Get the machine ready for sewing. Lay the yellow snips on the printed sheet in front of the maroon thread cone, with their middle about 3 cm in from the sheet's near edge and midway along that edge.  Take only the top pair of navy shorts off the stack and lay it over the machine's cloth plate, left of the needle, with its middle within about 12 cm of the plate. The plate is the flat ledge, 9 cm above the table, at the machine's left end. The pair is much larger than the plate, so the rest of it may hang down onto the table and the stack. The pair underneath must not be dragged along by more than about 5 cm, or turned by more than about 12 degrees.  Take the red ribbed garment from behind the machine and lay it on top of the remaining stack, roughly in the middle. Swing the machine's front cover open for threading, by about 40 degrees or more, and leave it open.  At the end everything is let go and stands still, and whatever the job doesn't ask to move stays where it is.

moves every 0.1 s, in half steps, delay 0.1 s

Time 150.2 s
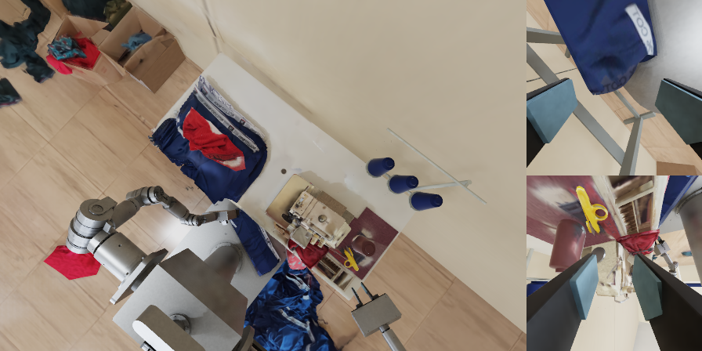C583 R597791172465564568411499455034e578754080 L461891243543590510411544492081e395779263

L504498498488484501500
L504498498488484501500
L504500500492486499500
L504500500492486499500
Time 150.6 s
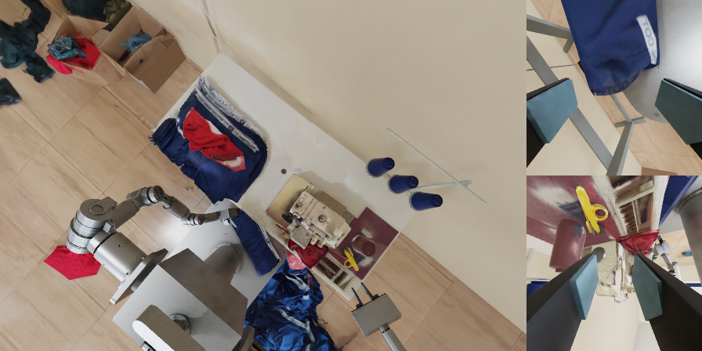C583 R597791172465564568411499455034e578754080 L462891242542590508412543477081e395779263

L504498498490486501500e507496507
L504498498488486501500e507494509
L506498502490486499500
L504500500492486501500
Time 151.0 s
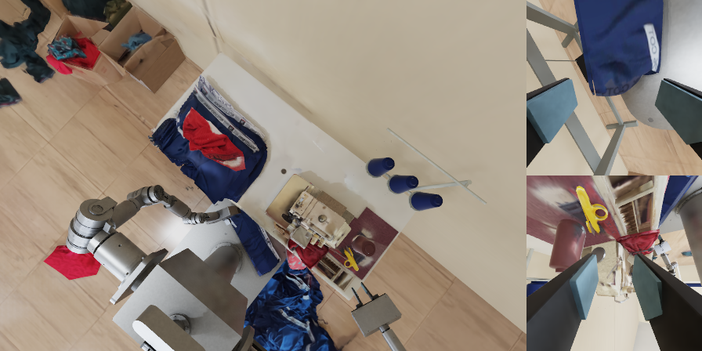C583 R597791172465564568411499455034e578754080 L463891242541591505415540465081e395779264

L504500498490484501500
L506498498488484499500
L504498502490486499500
L502500500496494502500
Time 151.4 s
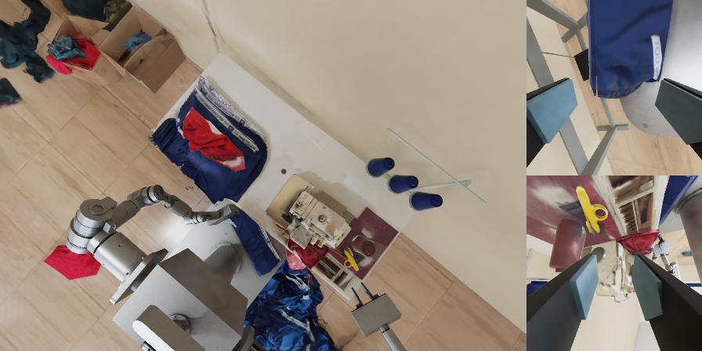C583 R597791172465564568411499455034e578754080 L464890241541591502420537453081e395779264

hold
hold
hold
hold
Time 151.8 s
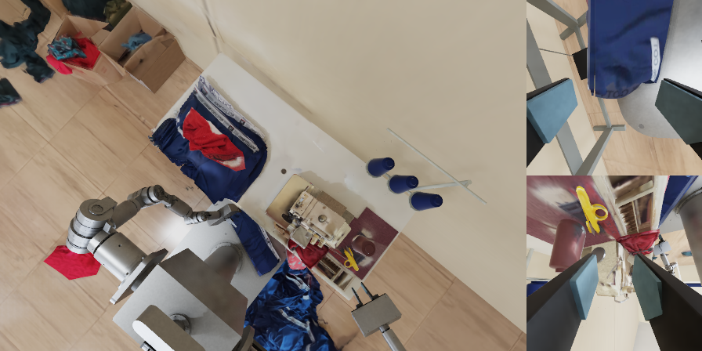C583 R597791172465564568411499455034e578754080 L464891241540592502421535450081e395779263

L502506502
L504512502
L508520501502500502500
L510524501504500502500
L508518499
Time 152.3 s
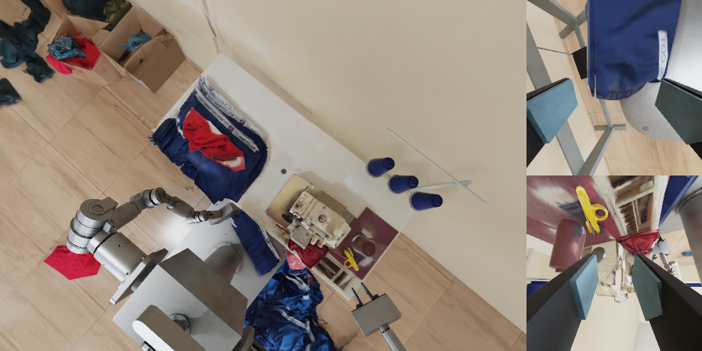C583 R597791172465564568411499455034e578754080 L465894243539592503421536451081e398780260

L508518499502500502500
L510524501
L508516499502500502500
L506518498
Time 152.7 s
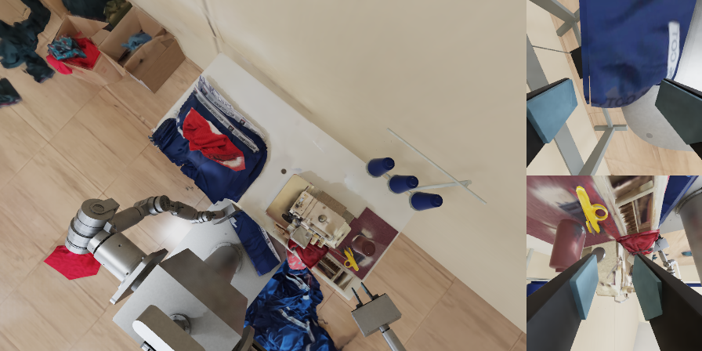C583 R597791172465564568411499455034e578754080 L467898243538592505420535451081e402781252

L510524501504500502500
L508518499
L501510486498498502500
L491514485496494504500e514500481
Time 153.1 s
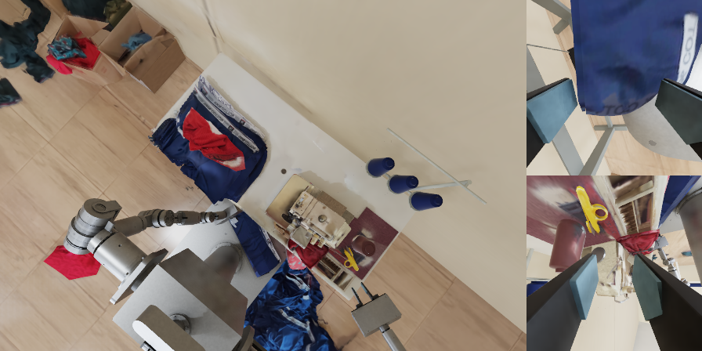C583 R597791172465564568411499455034e578754080 L468902242536593506420534450081e406781240

L487510483494494503500
L485504485492496503500
L485502487492494503500e499498538
L489500489492492501500
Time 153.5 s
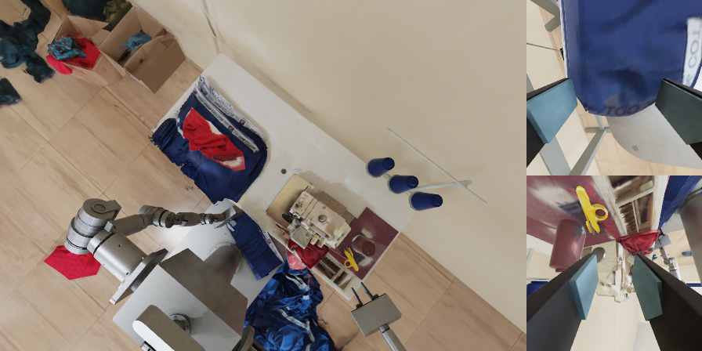C583 R597791172465564568411499455034e578754080 L465904238534594502421529446081e407781240

L485502485492492503500
L485504487492492503500
L489502489494494502500
L487502487494494503500
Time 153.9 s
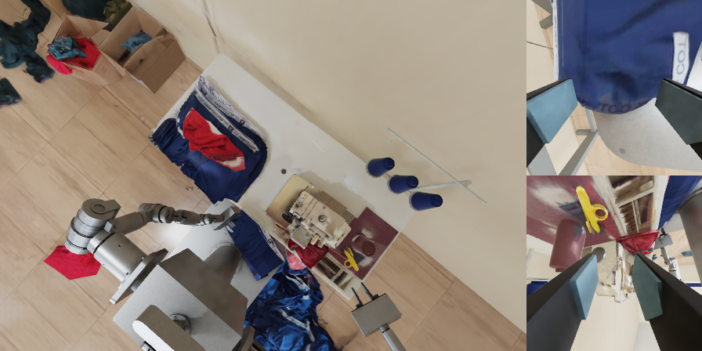C583 R597791172465564568411499455034e578754080 L463904235532595498424525440081e406781244

L487502485492494503500e507496519
L491500491494496502500
L490500495496496504500
L491502491496496504500
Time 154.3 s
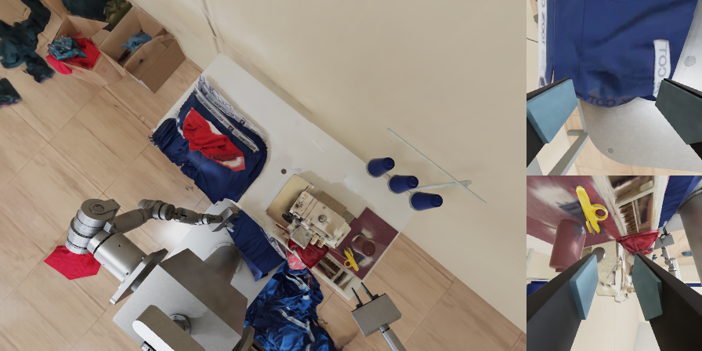C583 R597791172465564568411499455034e578754080 L460904232530595495426520435081e406780247

L495500494496496502500
L495500494496496502500
L495500494496496502500
L494500496496498502500
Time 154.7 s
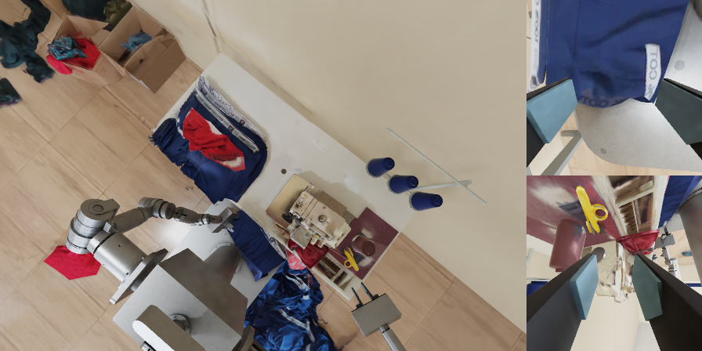C583 R597791172465564568411499455034e578754080 L459904231529595493428517433081e407780248

L494502498
L496502498498498502500
L496500496498496502500
L498500496498498502500
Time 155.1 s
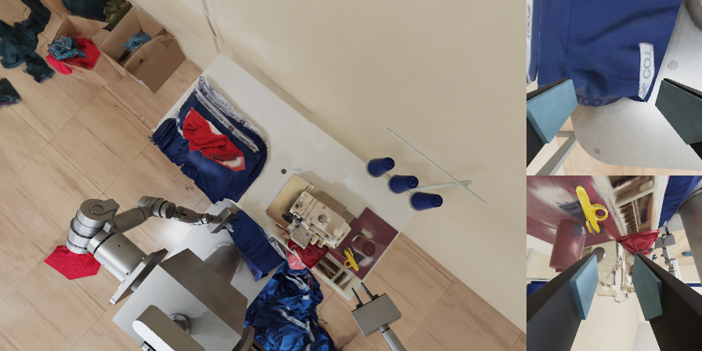C583 R597791172465564568411499455034e578754080 L457905230527596491429514431081e407780249

L496500496
L496500498498498500500
L496500496
L496500496498498502500
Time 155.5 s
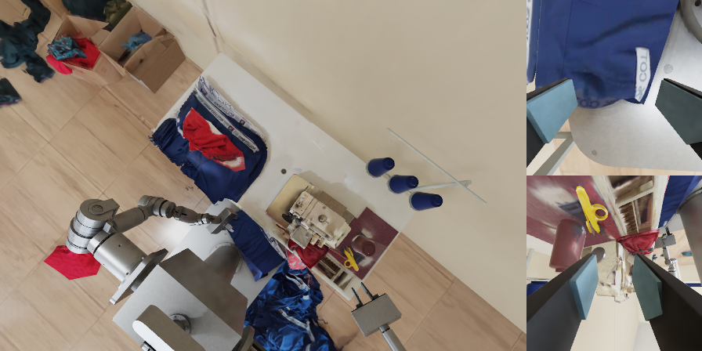C583 R597791172465564568411499455034e578754080 L457904229527596489429512430081e407780249

L498500498
L498500498498498502500
L496500498
L498500498498498500500
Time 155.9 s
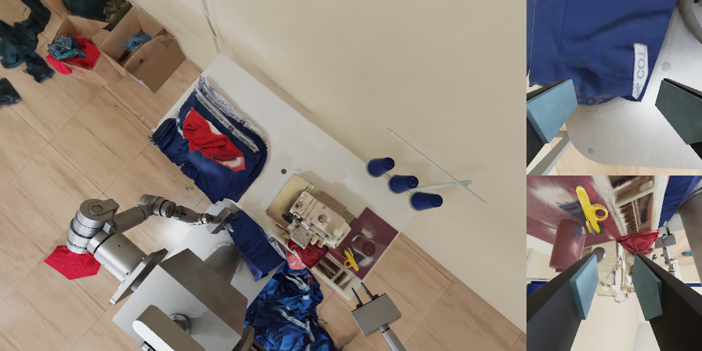C583 R597791172465564568411499455034e578754080 L455905229526596489430510429081e407780250

L496500496
L496500496498498502500
hold
hold
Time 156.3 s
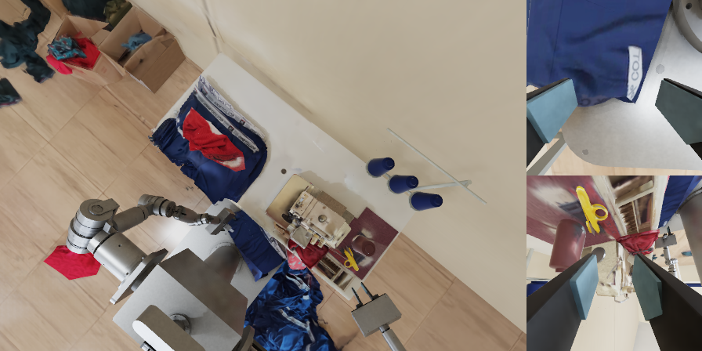C583 R597791172465564568411499455034e578754080 L455905228526596488431509428081e407780250

hold
hold
hold
L496486502500500500460
L496472502500500500460
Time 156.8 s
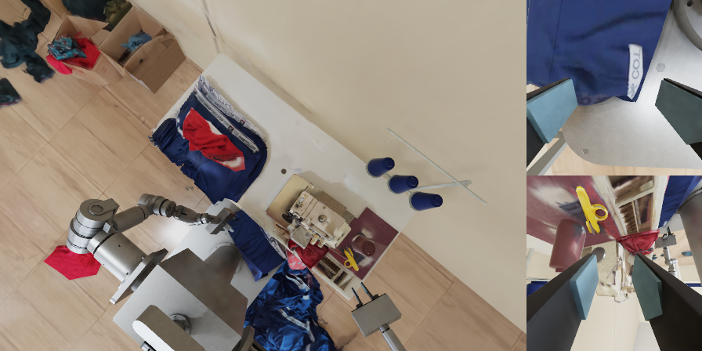C583 R597791172465564568411499455034e578754080 L455904227525596487431509428074e407779251

L496472506502508500460
L494476503506520498460
L494488502512528499463
L496498502514532499481
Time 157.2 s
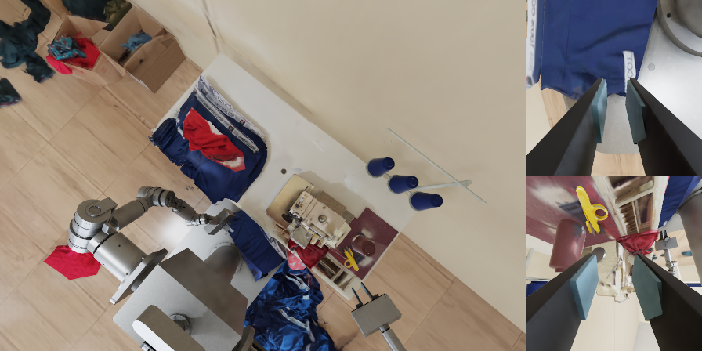C583 R597791172465564568411499455034e578754080 L454899228525596488425511435009e407777260

L500500500514536497500
L500502500514536497500
L498502500514534499500
L498500498514534499500
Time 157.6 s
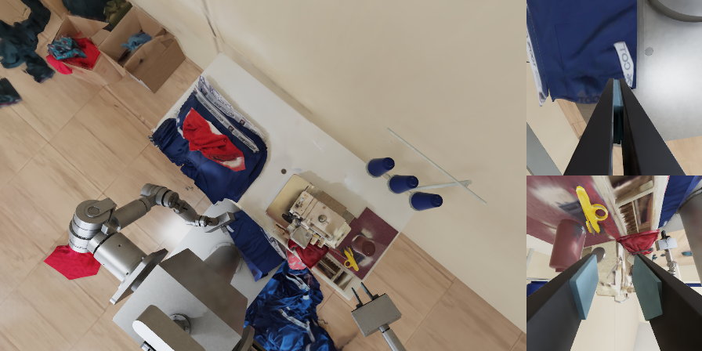C583 R597791172465564568411499455034e578754080 L453899228523597493410519461000e412775259

L500502498514536499500
L500502498514536499500
L498502498514534499500
L498504500514534499500
